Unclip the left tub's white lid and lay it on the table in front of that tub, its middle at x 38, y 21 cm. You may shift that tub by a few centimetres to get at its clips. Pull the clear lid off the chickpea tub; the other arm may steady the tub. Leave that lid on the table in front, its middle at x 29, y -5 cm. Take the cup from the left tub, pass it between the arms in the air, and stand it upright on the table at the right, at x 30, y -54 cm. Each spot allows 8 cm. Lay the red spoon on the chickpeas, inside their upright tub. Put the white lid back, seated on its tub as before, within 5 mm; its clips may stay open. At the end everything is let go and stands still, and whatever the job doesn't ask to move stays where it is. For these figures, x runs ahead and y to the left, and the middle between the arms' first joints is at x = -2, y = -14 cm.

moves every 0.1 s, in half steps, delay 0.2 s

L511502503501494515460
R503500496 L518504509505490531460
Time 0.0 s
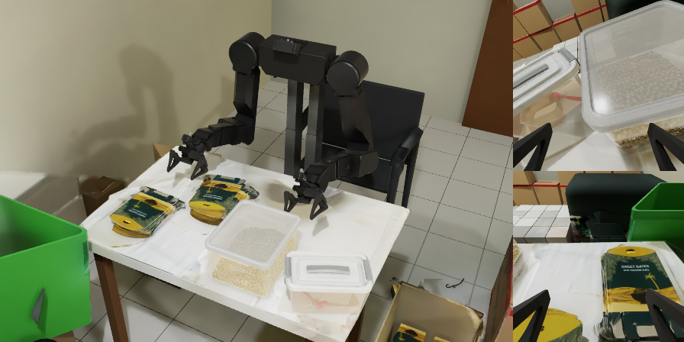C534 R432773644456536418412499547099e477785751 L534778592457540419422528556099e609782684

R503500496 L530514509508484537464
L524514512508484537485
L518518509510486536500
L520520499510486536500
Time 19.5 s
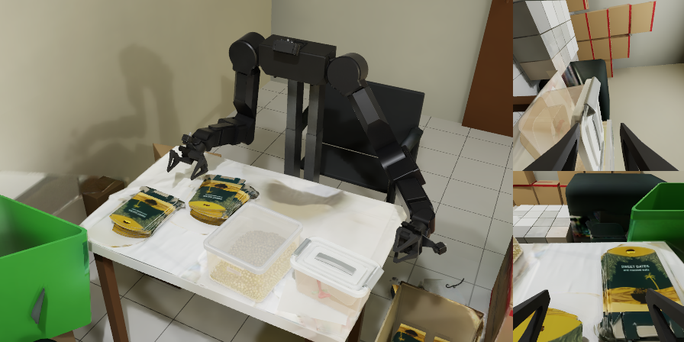C534 R432773644456536418412499547099e477785751 L603774544436512425477403503033e634761657

L427526554479502473485
L424528549480502474486
L422528550480504474490
L425528551479502473493
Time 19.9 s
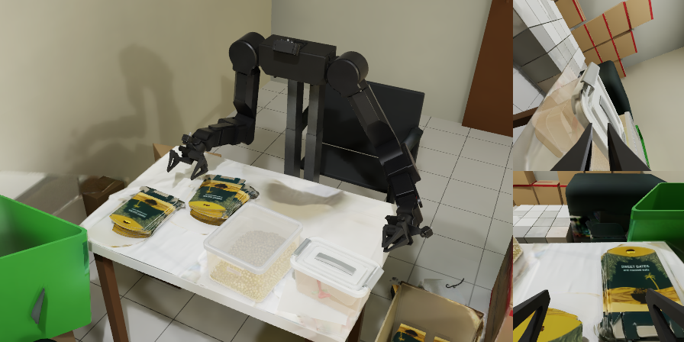C534 R432773644456536418412499547099e477785751 L594776552440513421456412519009e635764667

L428528552482500474500e476530540
L426528553482502474500e473530539
L425524551479502477500
L427526550480502474500
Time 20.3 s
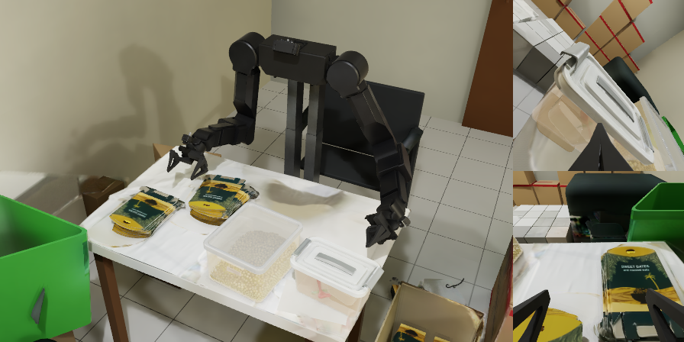C534 R432773644456536418412499547099e477785751 L583780560445514418437429531000e632768673

L428526552482500474500
L424524553481500476500
L424524553481502476500
L426526553482502475500
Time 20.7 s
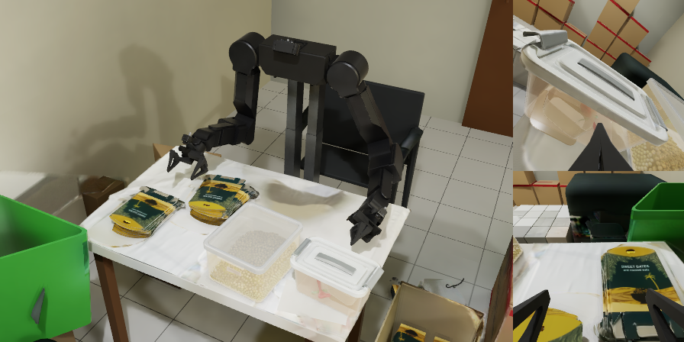C534 R432773644456536418412499547099e477785751 L572784567450511414422451539000e629772678

L429524551482500474500
L428524552481500476500
L424526553481500476500
L428528552482500475500
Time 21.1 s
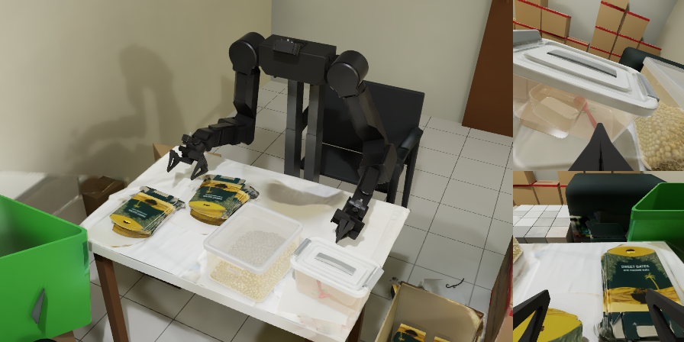C534 R432773644456536418412499547099e477785751 L562788574454508412413477543000e624775682

L430524548484502479500
L451516532492502489500
L459512508497502495500
L462508493497500495500
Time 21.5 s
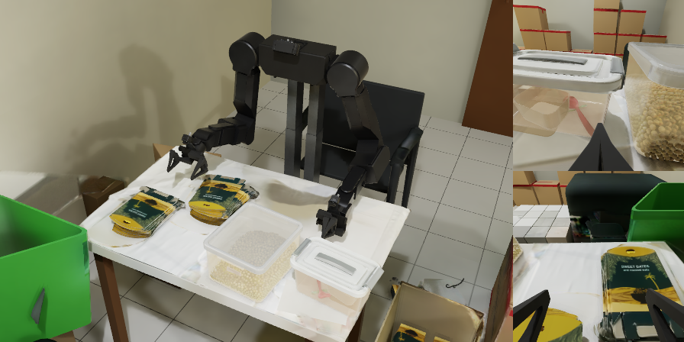C534 R432773644456536418412499547099e477785751 L551792581455505411410497544000e619778685

L459506487
L462502484
L472504485
L476506485
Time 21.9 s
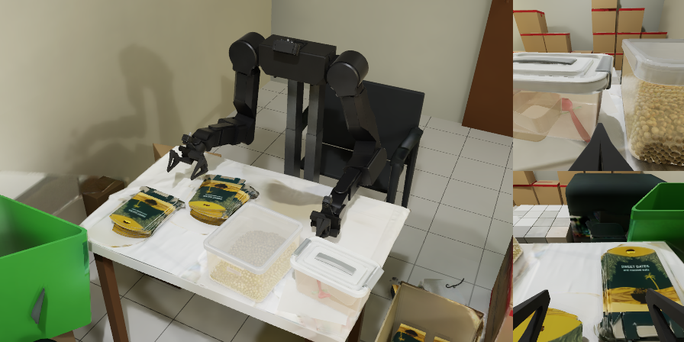C534 R432773644456536418412499547099e477785751 L548792579456505410410500544000e616779683

L476504488
L476502488
L474502489
L475502491
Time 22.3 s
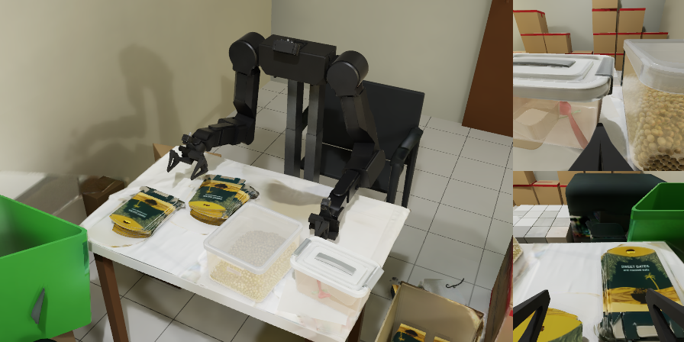C534 R432773644456536418412499547099e477785751 L547792576456505410410501544000e614780680

L478504496
L480502501
L481504503
L481502503
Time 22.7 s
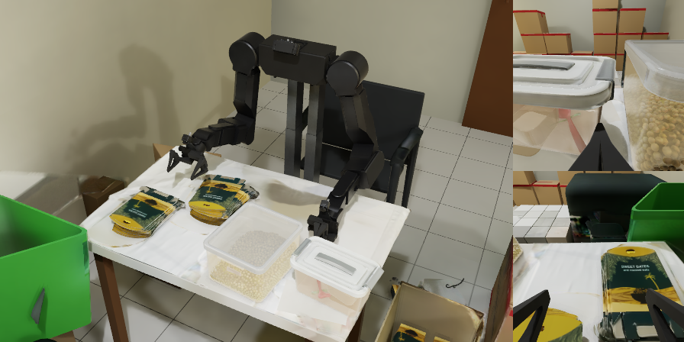C534 R432773644456536418412499547099e477785751 L546792574457505410410501543000e613780678

L481502503
L481502503
L485502501
L493500499
hold
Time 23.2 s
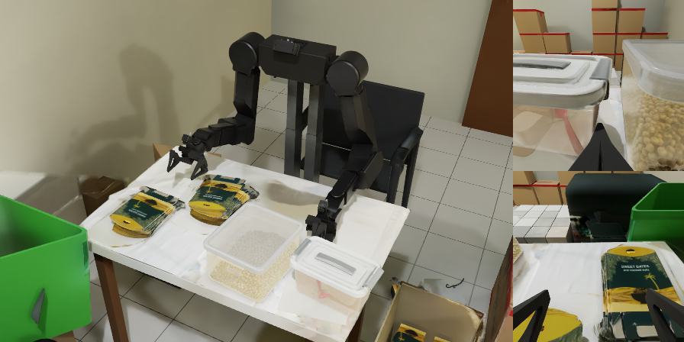C534 R432773644456536418412499547099e477785751 L544793575456505410410500544000e612780678

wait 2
L494500489
L489502479
L485504472499500498500
L487504475
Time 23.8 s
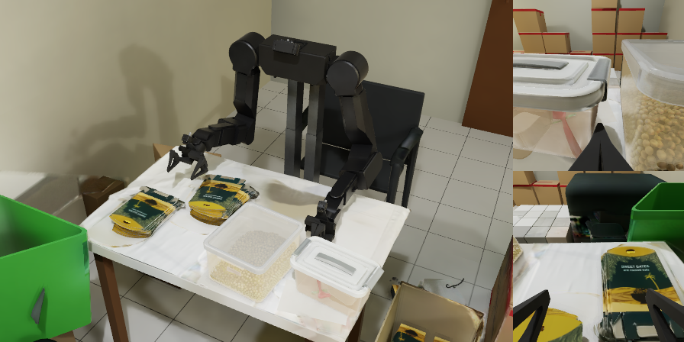C534 R432773644456536418412499547099e477785751 L543793572456505410410500544000e611780676

L490506485
L493506488
L492504489
L492500489
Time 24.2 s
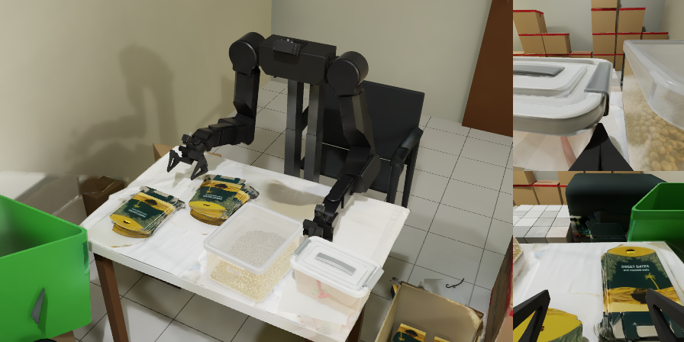C534 R432773644456536418412499547099e477785751 L541793568456505410410501544000e609780672

L495494494
L497492499
L499492503
L499492503
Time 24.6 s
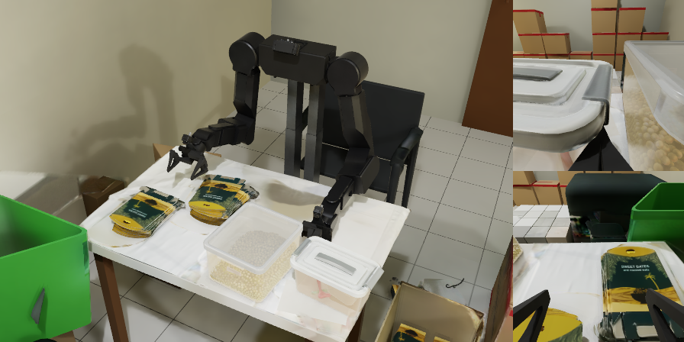C534 R432773644456536418412499547099e477785751 L540793567456506410410501544000e608780671

L499492503
L499494503
L501496502
hold
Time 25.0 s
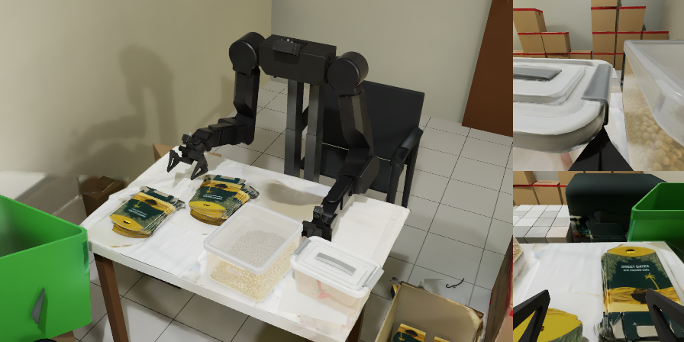C534 R432773644456536418412499547099e477785751 L540792567456506410410501544000e608780671

hold
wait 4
L501494502
L502486504
L498484505498504501500
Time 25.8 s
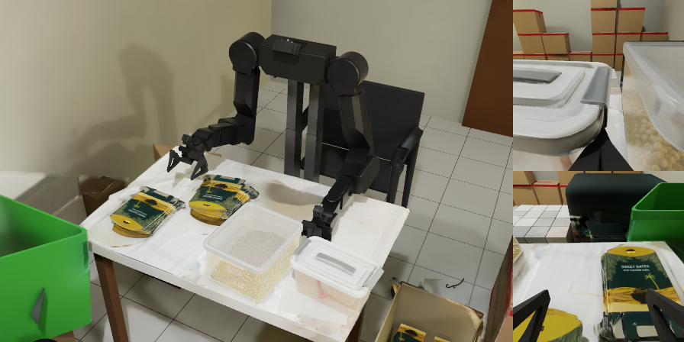C534 R432773644456536418412499547099e477785751 L539791567456505410410501544000e608780671

L497488506498508501500
L497494508500510500500
L501494506499510498500
L503494505498510496500
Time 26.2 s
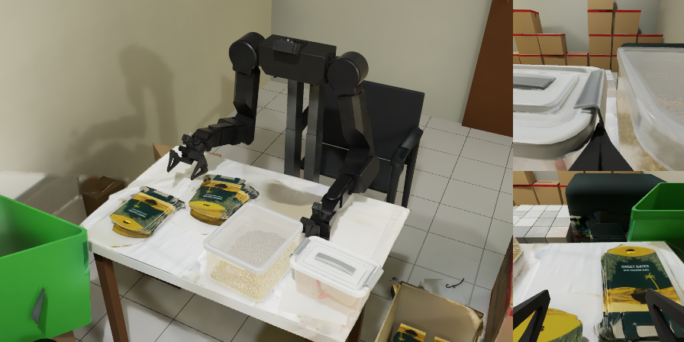C534 R432773644456536418412499547099e477785751 L537789568452504413412499548000e608780671

L503492505500510496500
L500488504499512498500
L498482505497514499500
L499478503497512499500
